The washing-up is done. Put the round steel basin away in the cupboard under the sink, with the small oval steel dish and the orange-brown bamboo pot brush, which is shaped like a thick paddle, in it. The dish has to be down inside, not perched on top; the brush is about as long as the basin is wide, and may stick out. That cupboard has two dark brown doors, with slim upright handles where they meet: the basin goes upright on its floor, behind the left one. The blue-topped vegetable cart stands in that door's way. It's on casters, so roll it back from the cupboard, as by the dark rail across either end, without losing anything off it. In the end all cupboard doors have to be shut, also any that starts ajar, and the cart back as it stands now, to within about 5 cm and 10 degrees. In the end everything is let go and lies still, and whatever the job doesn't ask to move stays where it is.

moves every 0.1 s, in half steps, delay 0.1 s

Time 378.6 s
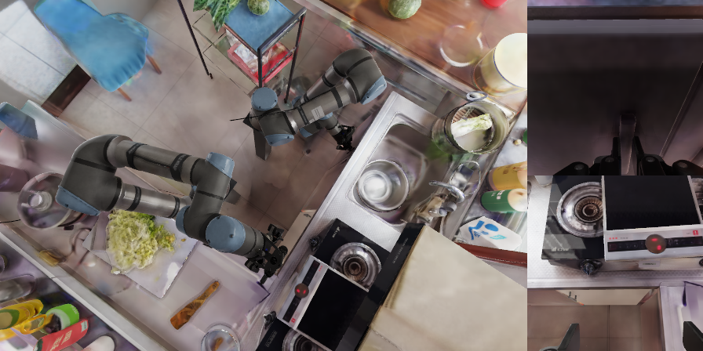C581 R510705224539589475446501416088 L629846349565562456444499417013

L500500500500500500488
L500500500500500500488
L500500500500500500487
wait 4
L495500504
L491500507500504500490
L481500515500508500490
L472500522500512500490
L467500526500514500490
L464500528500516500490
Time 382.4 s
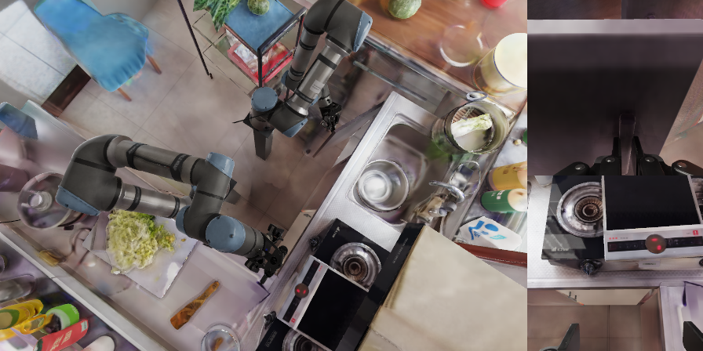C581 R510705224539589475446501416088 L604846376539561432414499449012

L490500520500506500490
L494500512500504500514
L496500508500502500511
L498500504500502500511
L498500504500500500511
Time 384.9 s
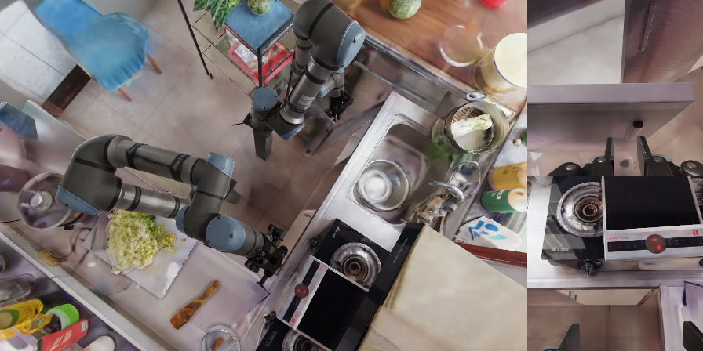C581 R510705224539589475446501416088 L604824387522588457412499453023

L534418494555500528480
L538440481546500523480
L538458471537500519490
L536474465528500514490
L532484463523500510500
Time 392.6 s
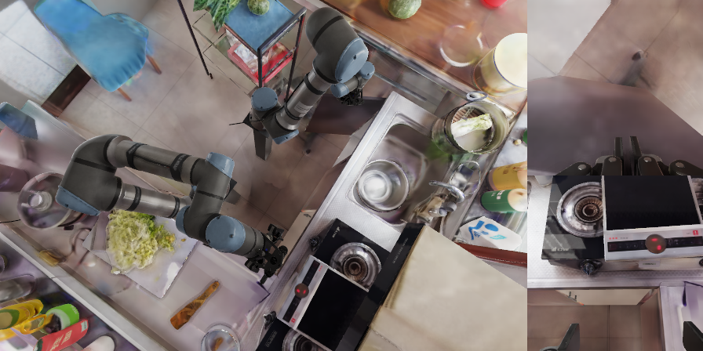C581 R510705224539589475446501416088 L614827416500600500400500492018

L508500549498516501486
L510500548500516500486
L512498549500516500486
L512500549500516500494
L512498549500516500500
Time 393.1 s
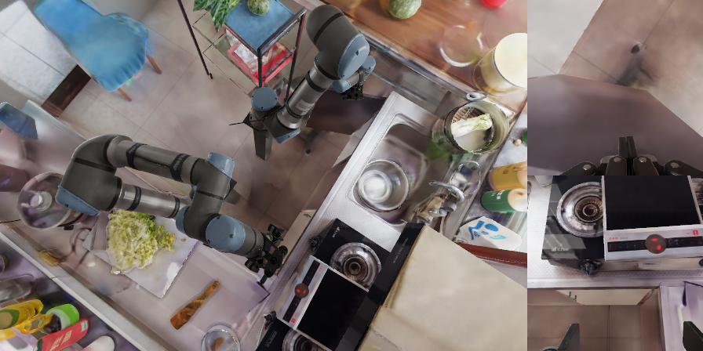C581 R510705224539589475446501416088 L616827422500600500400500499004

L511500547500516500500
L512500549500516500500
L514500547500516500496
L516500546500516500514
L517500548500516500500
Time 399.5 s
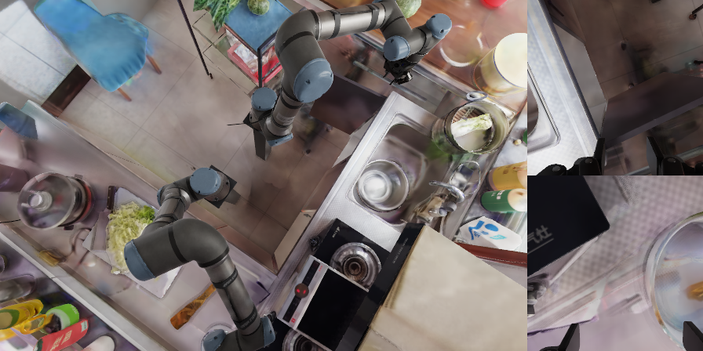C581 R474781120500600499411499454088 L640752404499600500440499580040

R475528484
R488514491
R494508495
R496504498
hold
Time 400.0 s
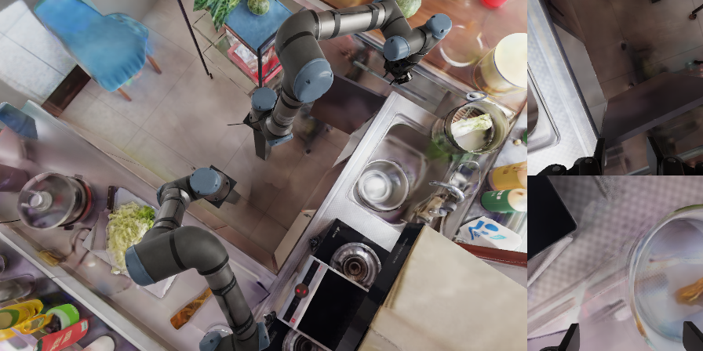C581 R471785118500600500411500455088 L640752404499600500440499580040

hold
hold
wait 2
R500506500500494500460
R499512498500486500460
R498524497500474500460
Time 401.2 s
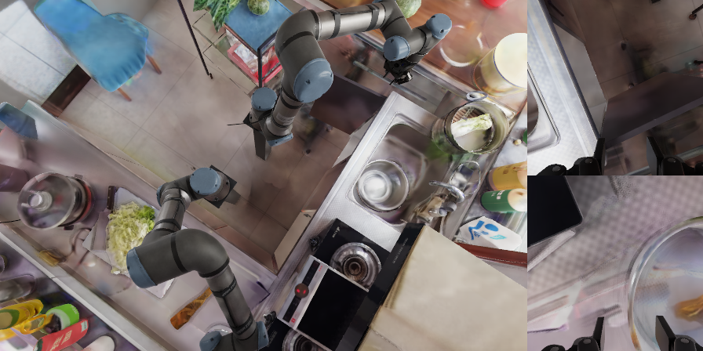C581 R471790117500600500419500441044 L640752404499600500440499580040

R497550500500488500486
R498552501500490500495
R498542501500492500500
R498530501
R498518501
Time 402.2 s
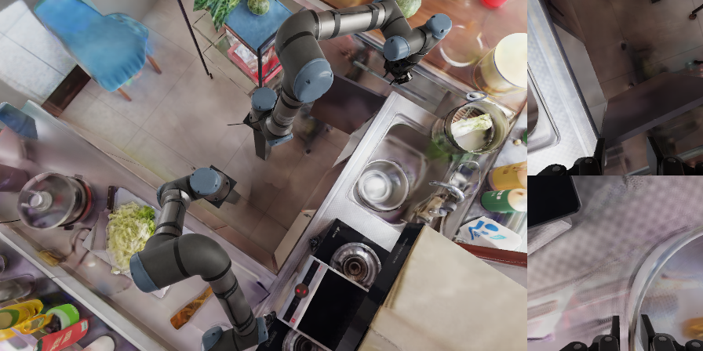C581 R470798117500600500423500436006 L640752404499600500440499580040

R501498502500500500495
hold
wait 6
R500474500
R500450500
R500402500
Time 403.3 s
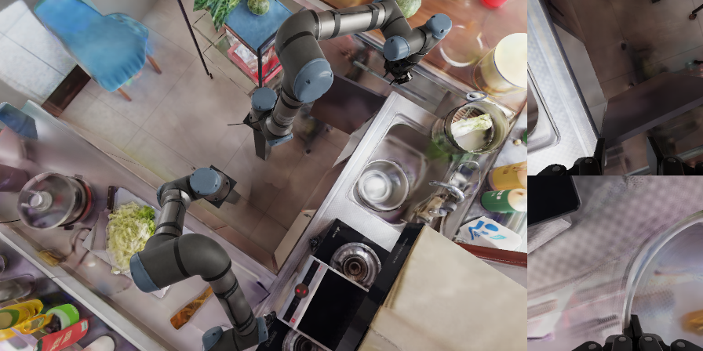C581 R470797117499600501423500436004 L640752404499600500440499580040

R502356496
R507332502
R511318507499498498497
R511356507
R523368523499492498497
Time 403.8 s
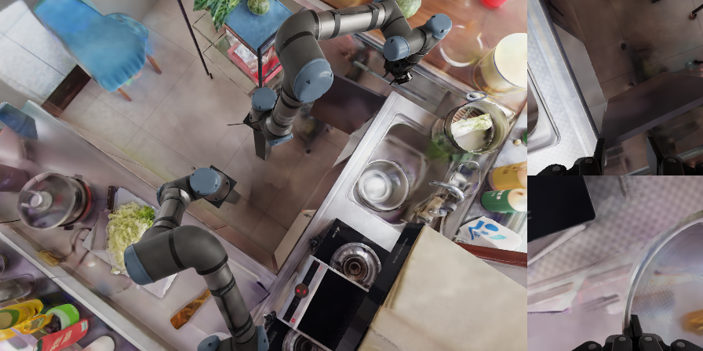C581 R470779118499600501423500436004 L640752404499600500440499580040

R535376536499488498497
R539400541499488498497
R539420541499488498497
R537440537499488498497
R534454534499488498497
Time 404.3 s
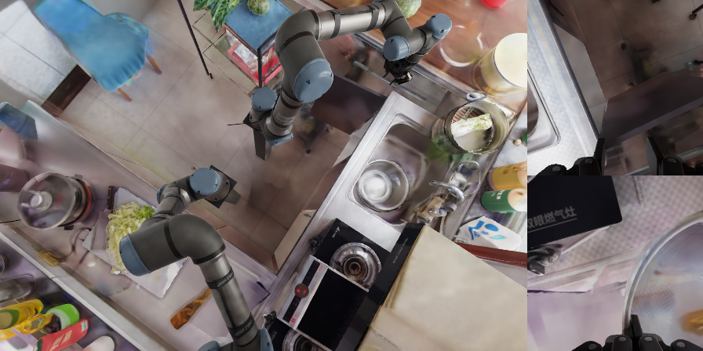C581 R475762123499600501427500432004 L640752404499600500440499580040

R531464534499490498497
R531468534499490498497
R529470531499490498497
R530474532499490498497
R531478534499490498497
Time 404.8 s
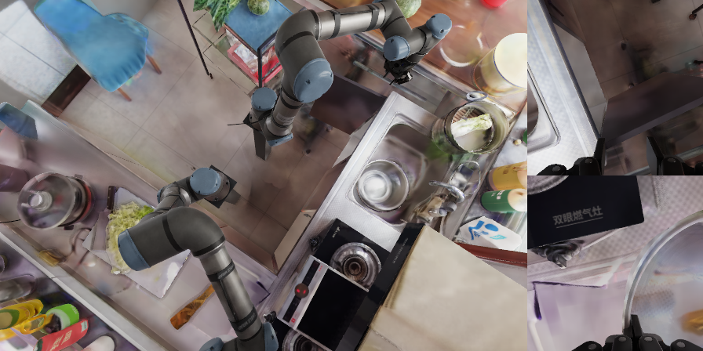C581 R480758128500600500431500428004 L640752404499600500440499580040

R533480536499490498497
R531482537499490498497
R531482537499490498497
R533482536500488500497
R533482536500488500497
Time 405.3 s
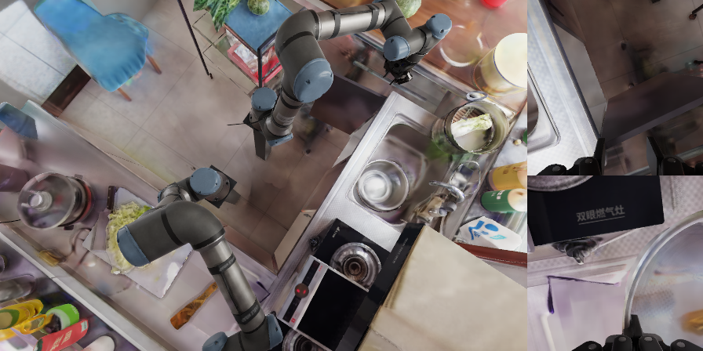C581 R484756133500600500434500425004 L640752404499600500440499580040

R533482536500488500497
R534484537499488498497
R534484537499490498497
R534484537499490498497
R533484536499490498497
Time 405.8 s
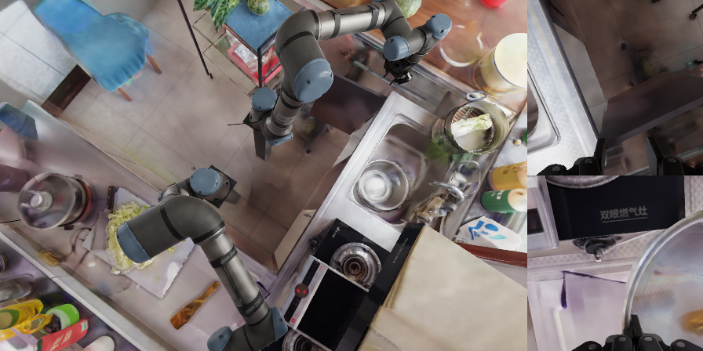C581 R489754138500600501438500421004 L640752404499600500440499580040

R533484536499490498497
R534484537499488498497
R534484537499488498497
R534484537499488498497
R525486529499492498497
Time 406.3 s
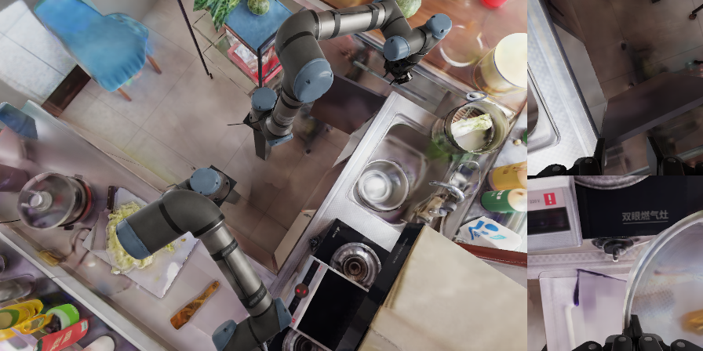C581 R494753144500600500443500418004 L640752404499600500440499580040

R525486529499492498497
R526486530500492500497
R529486534500490500497
R531486534500490500497
R533484536499488498497
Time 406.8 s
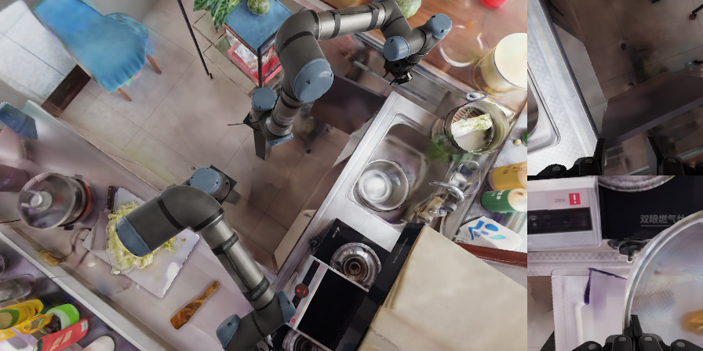C581 R498752148500600501447500415004 L640752404499600500440499580040

R533484536499488498497
R533484536499488498497
R533484536499490498497
R525486529499492498497
R524488527499492498497
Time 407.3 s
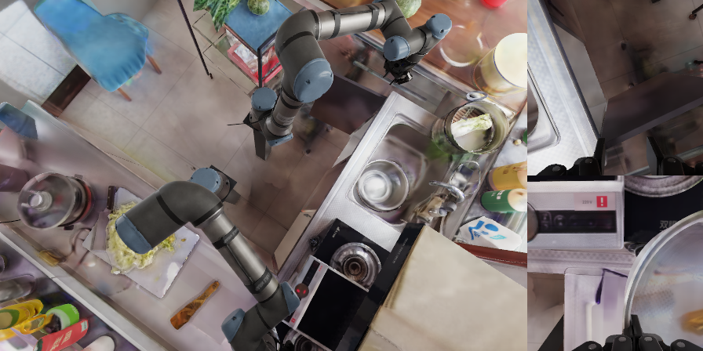C581 R503750154500600500452500412004 L640752404499600500440499580040

R522488526500492500497
R522488526500492500497
R521488524500492500497
R520488522499494498497
R519488521499494498497
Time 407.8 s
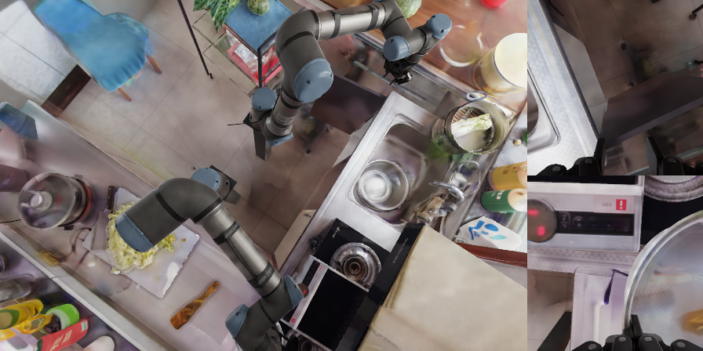C581 R506749158500600501455500411004 L640752404499600500440499580040

R517490519
R516490518499494498497
R515490516
R514490515
R513492513
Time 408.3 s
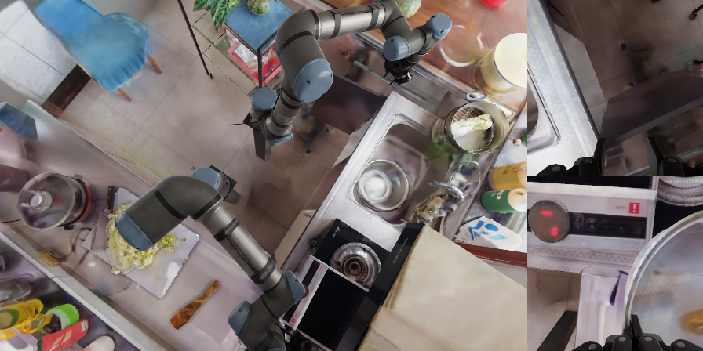C581 R508748160500600500458500409004 L640752404499600500440499580040

R511492511499496498497
R509492511
R507492509
R507492509
R508492507500496500497
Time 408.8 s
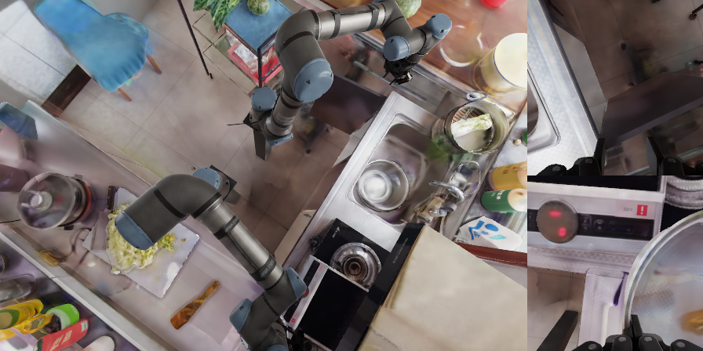C581 R510748162500600500459500409004 L640752404499600500440499580040

R508492507
R508492507
R506492505
R506492505
R506492505
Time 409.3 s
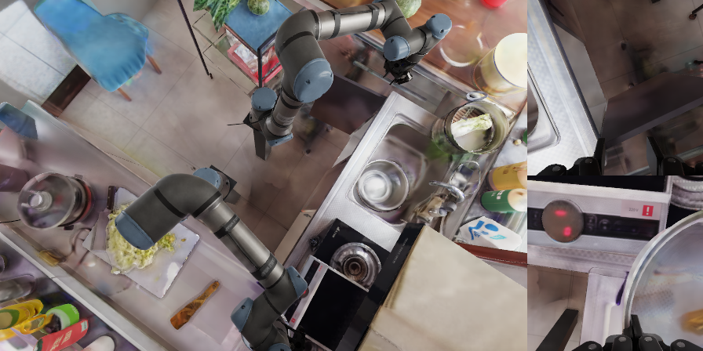C581 R510748163499600501460500408004 L640752404499600500440499580040

R506492505
R506492505499498498497
R506492505
R506492505
R505492504
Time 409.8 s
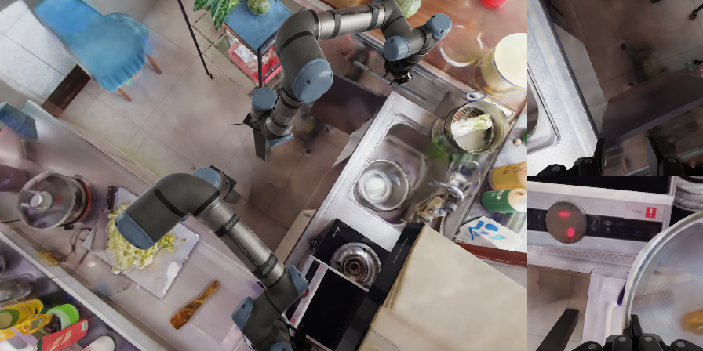C581 R511747164499600501461500408004 L640752404499600500440499580040

R505494504
R502494503
R501494502
R501494502
R500494500
R500494500
hold
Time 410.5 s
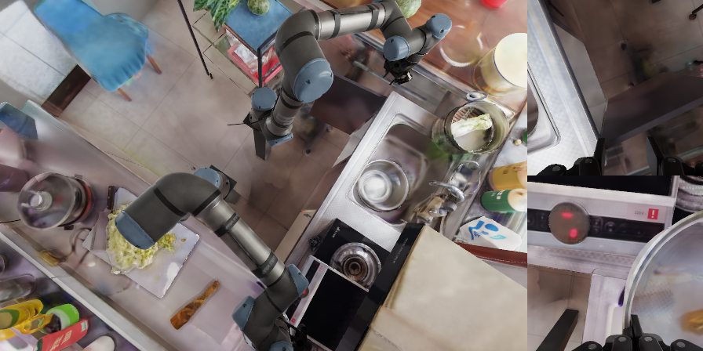C581 R512747164500600500461500408004 L640752404499600500440499580040

hold
hold
R515500503500498500497
R557502514500492500497
R621506535500484500497
R695512566500476500497
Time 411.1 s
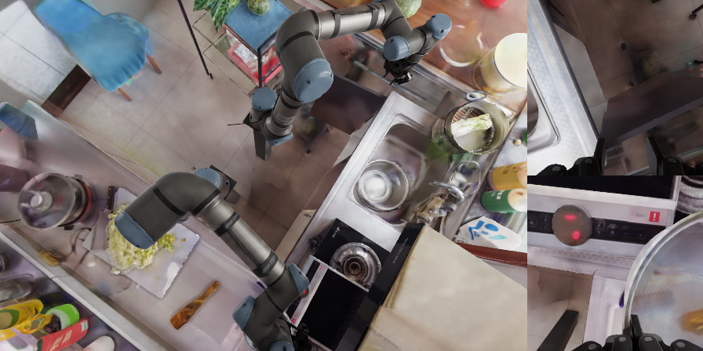C581 R514746165500600500462500407004 L640752404499600500440499580040

R768520608500466500497
R729518596500472500497
R771522641500466500497
R702518614500474500497
R749526669500468500497
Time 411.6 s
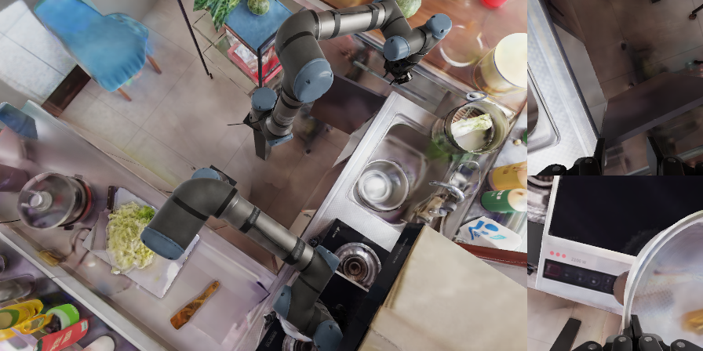C581 R547748178500600500476500403004 L640752404499600500440499580040

R689522637500476500497
R739530704501468502497
R683526664500474503497
R724534737500466503497
R670528690498474501497
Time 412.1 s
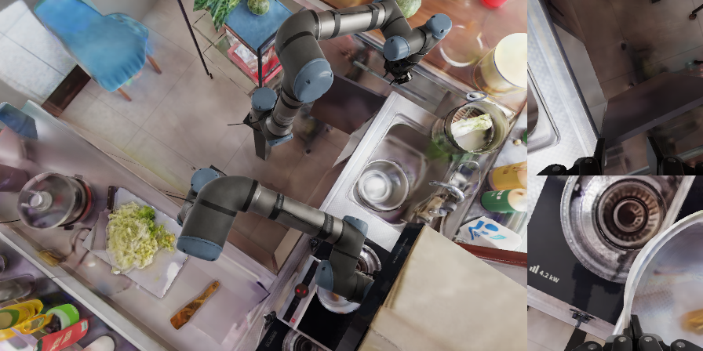C581 R583751205500600500492500400004 L640752404499600500440499580040

R700538762500466500497
R648532707500474500497
R667540775500468500497
R622532717500476500497
R632540775500470500497
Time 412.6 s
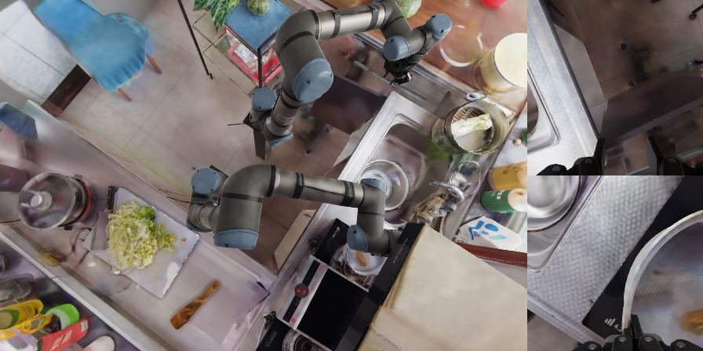C581 R609756240500600500508500400004 L640752404499600500440499580040

R594532713500478500497
R596538757500474500497
R567530694498480501497
R565534721498478501497
R552534715500478503497
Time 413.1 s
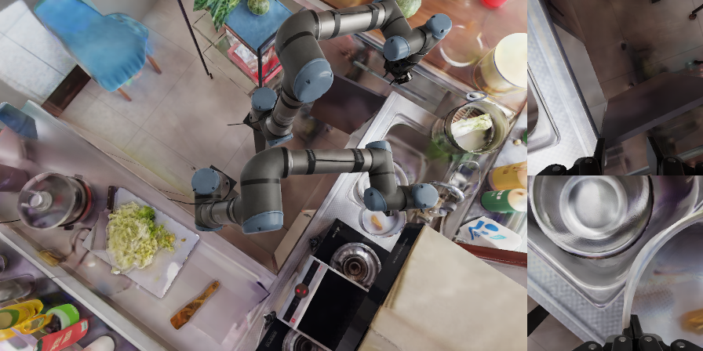C581 R623760275501600500521500402004 L640752404499600500440499580040

R540532686498482501497
R527524636500486500497
R515518585500492500497
R507512545
R504508522
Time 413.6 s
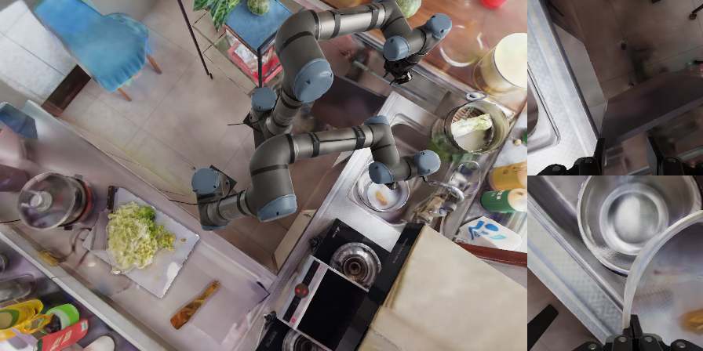C581 R628763296500600500528500404004 L640752404499600500440499580040

R503508510
R502506506
R502506503
R501504502
hold
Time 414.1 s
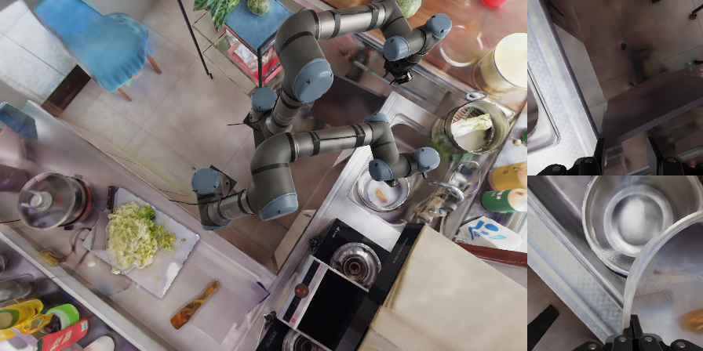C581 R628764298500600500529500404004 L640752404499600500440499580040

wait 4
R506510501
R511520504
R516530505
R519534508
R522538508
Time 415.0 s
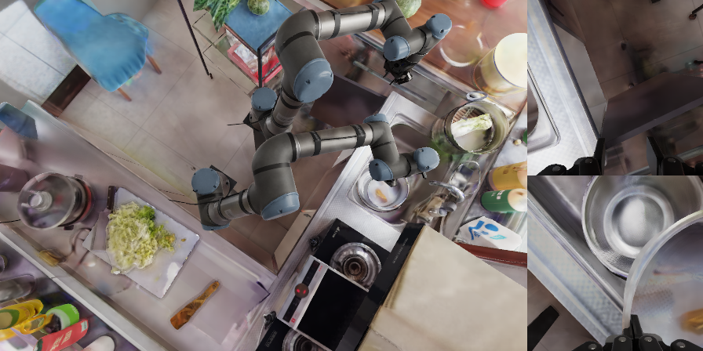C581 R629766299500600500528500404004 L640752404499600500440499580040

R522540508
R523542510
R523542510
R521544511
R523544513
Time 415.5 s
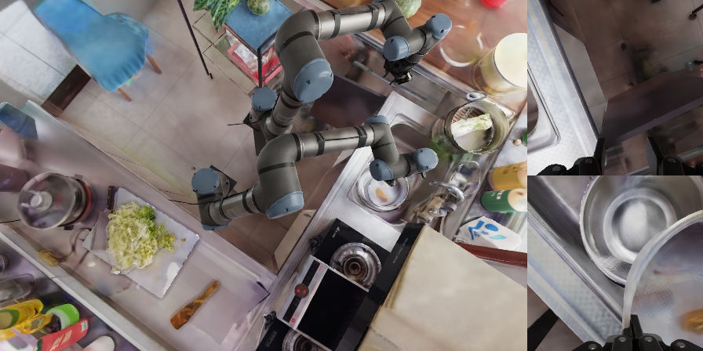C581 R632772300500600500528500404004 L640752404499600500440499580040

R523544513
R521538511
R521538511
R520540510
R521540511
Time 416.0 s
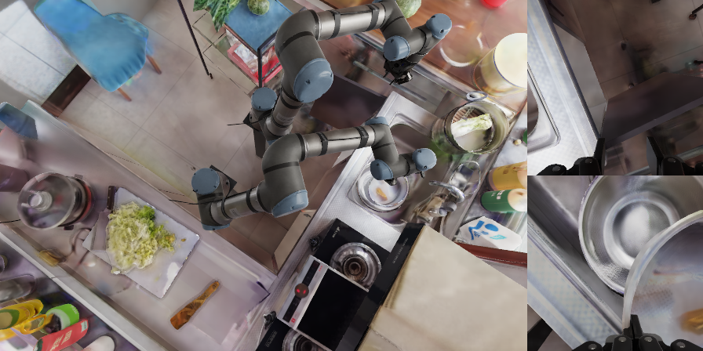C581 R636778301500600500528500404004 L640752404499600500440499580040

R523542510
R523542510
R523544510
R524544512
R521540511
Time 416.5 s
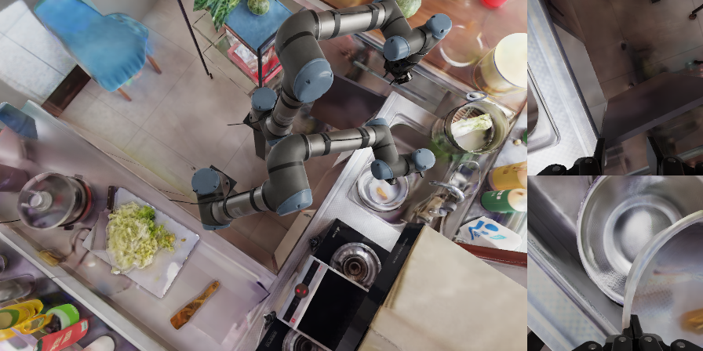C581 R639785303500600500528500404004 L640752404499600500440499580040

R521540511
R521540511
R521542511
R521542511
R521542511
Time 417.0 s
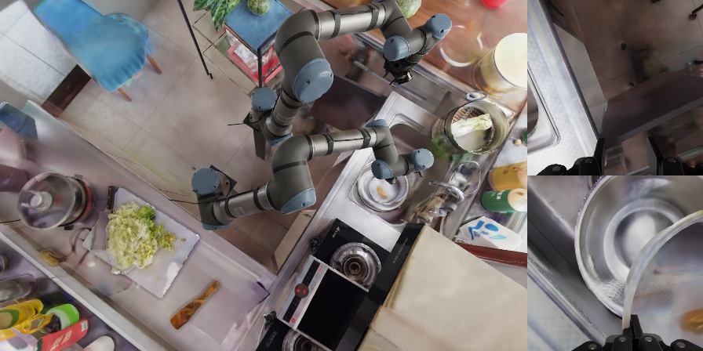C581 R642790304500600500528500404004 L640752404499600500440499580040

R523544510
R523544510
R521540511
R521540511
R521540511
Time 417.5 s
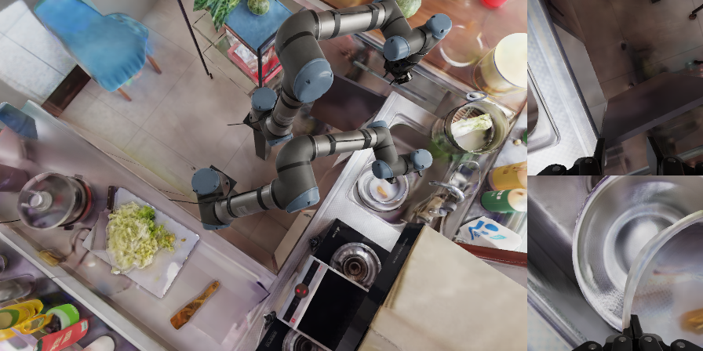C581 R646797306500600500528500404004 L640752404499600500440499580040

R521540511
R523542510
R523542510
R523544510
R521544511
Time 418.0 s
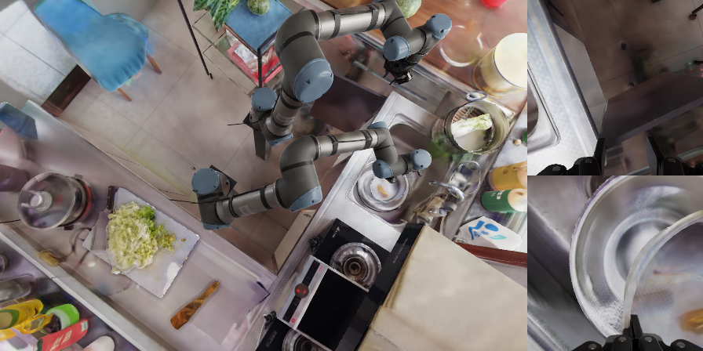C581 R649803307500600500528500404004 L640752404499600500440499580040

R520540510
R519540511
R517542509
R517544509
R517546509
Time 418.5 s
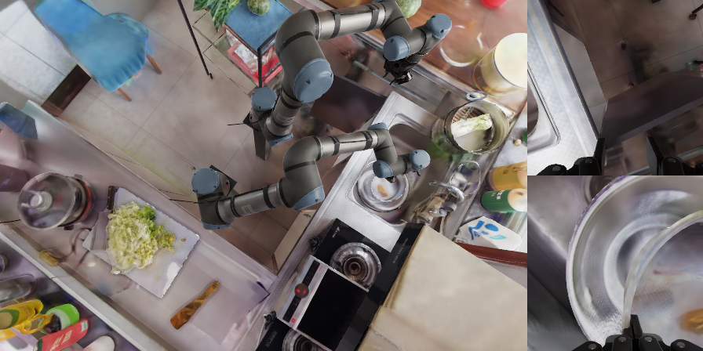C581 R652809309500600500528500404004 L640752404499600500440499580040

R517546509
R517546509
R517546509
R516540508
R512542506
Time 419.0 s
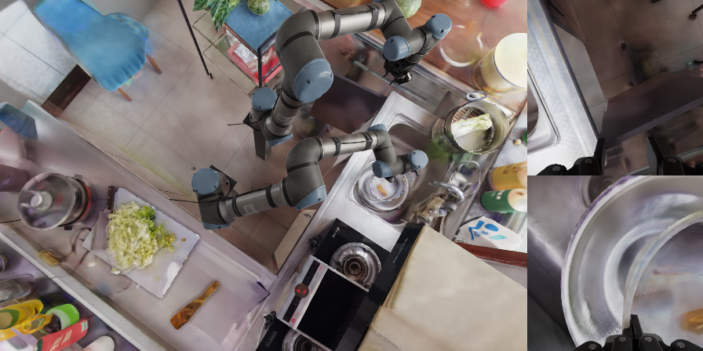C581 R655816310500600500528500404004 L640752404499600500440499580040

R508544504
R505546504
R502548503
R502550503
R502550503
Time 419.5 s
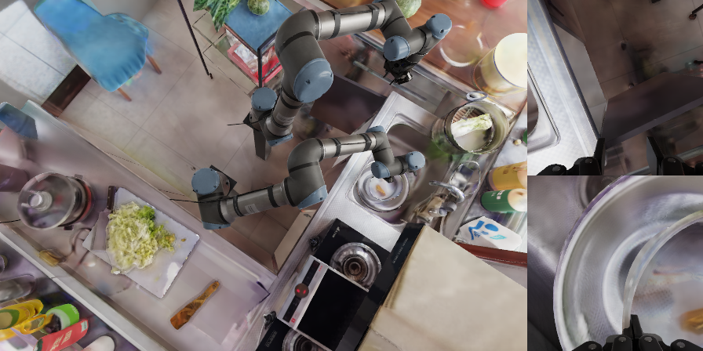C581 R656822310500600500528500404004 L640752404499600500440499580040

R502550503
R501544502
R501542502
R501544502
R501546502
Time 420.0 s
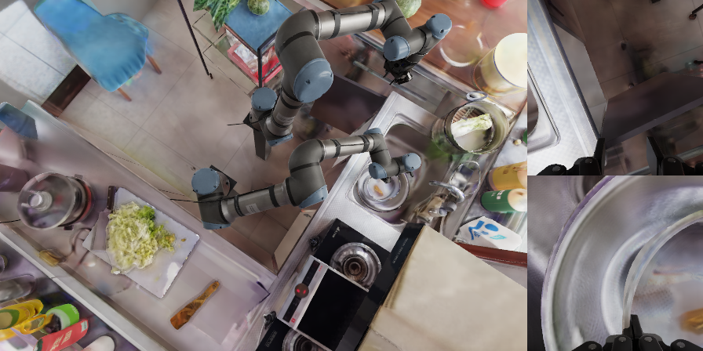C581 R656829310500600500528500404004 L640752404499600500440499580040

R500548500
R500540500
R500536500
R498532501
R498524501
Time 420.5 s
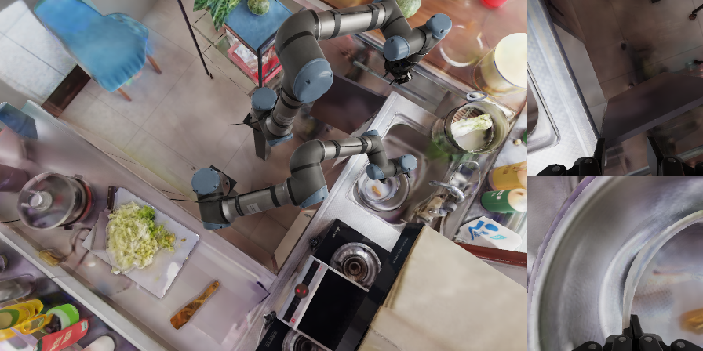C581 R656836310500600500528500404004 L640752404499600500440499580040

R500516500
R498510501500500500516
R498508501500500500516
R498504501500500500516
R498504501500500500516
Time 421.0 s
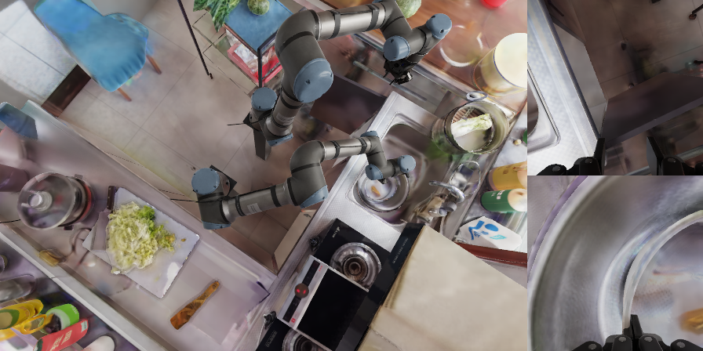C581 R656837310501600500528500404009 L640752404499600500440499580040

R497504500500500503511
hold
hold
hold
hold
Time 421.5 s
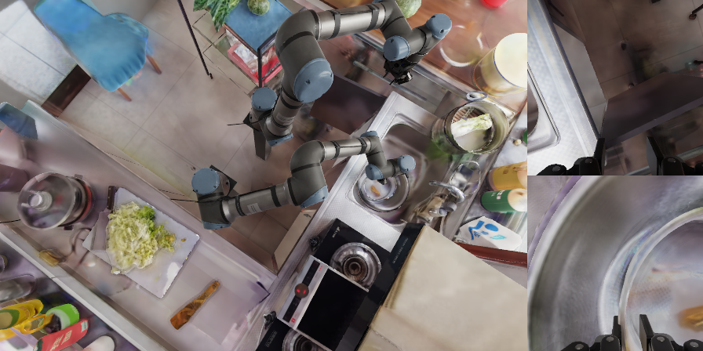C581 R656838310499600500528500404020 L640752404499600500440499580040

hold
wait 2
R502476499
R500452500
R489412486499500498540
R481372472500500497540
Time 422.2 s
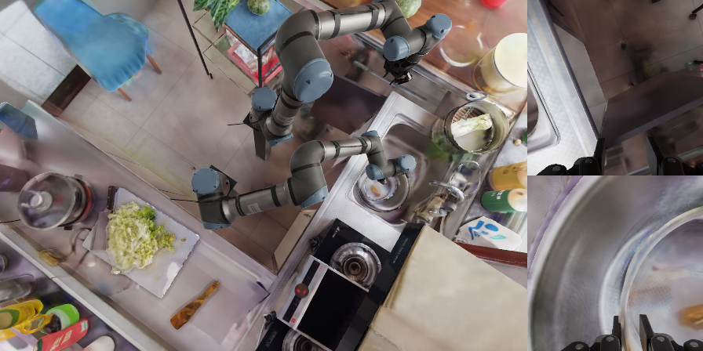C581 R656835311499600500528500404020 L640752404499600500440499580040

R462354454500500497540
R445344439500502500540
R454378450500502500540
R438382442500504500536
R424386435500504500521
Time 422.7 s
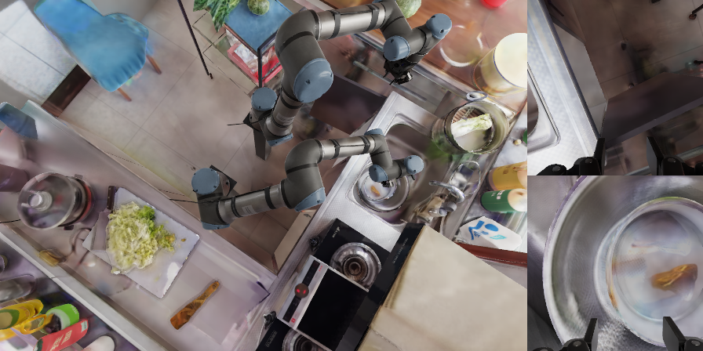C581 R650815304500600500528500404060 L640752404499600500440499580040

R404380428500506500521
R387374423499508498517
R408402440500508497506
R399400439500510497500
R394400438500510500500
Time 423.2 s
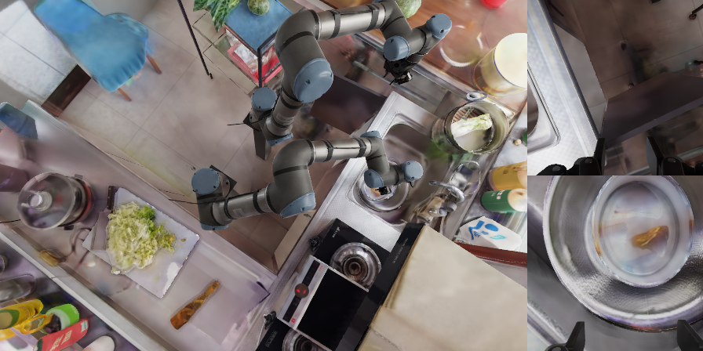C581 R637800295500600500525500403080 L640752404499600500440499580040

R382390432500512500500
R406412447500510500500
R398406443500510500500
R392402442500510500500
R379392435500512500500
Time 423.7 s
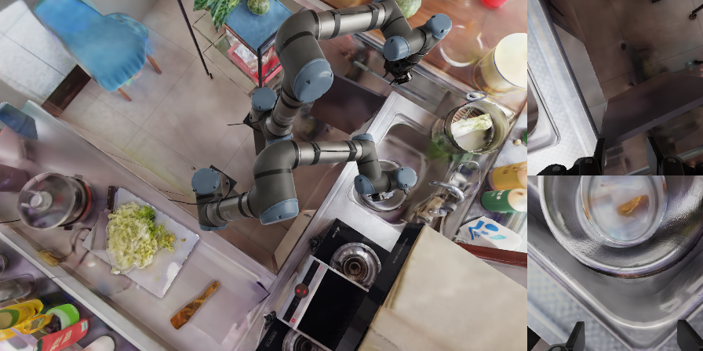C581 R622786286500600500520500402080 L640752404499600500440499580040

R401412448500510500500
R396408444500510500500
R392404442500510500500
R380394436500512500500
R402414449499510498500
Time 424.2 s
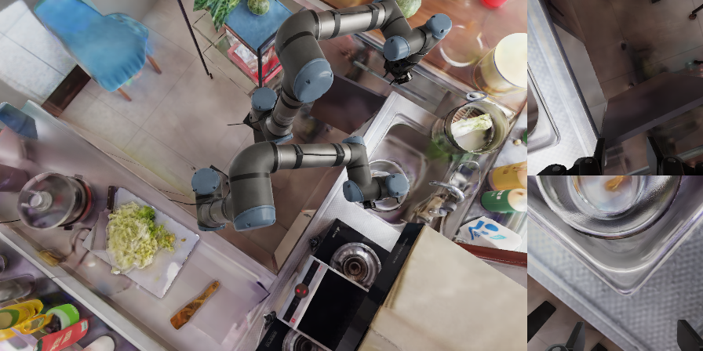C581 R606772278499600500515500401080 L640752404499600500440499580040

R396408444499510498500
R391404440499510498500
R379394435500512500500
R403414446500510500500
R396410444500510500500
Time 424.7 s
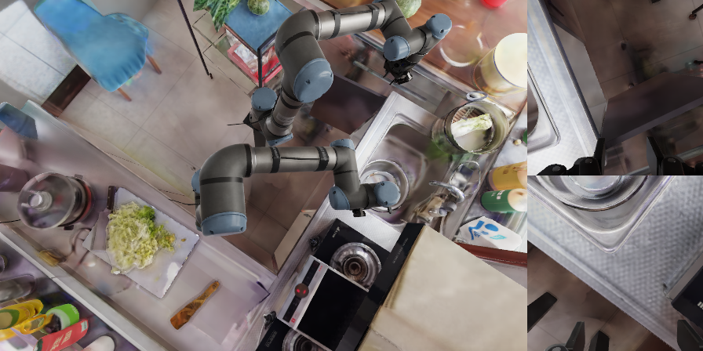C581 R589756268500600500509500400080 L640752404499600500440499580040

R392404442500510500500
R379394435500512500500
R401414448500510500500
R394410445500510500500
R424436460500508500500
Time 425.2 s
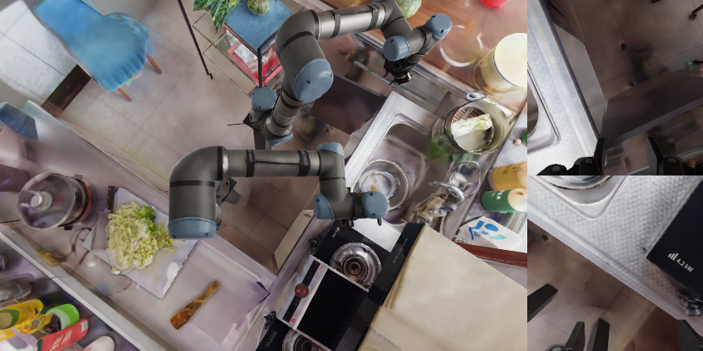C581 R573742260500600500504500400080 L640752404499600500440499580040

R446454473
R468474484
R481486492
R489494496
R493496498
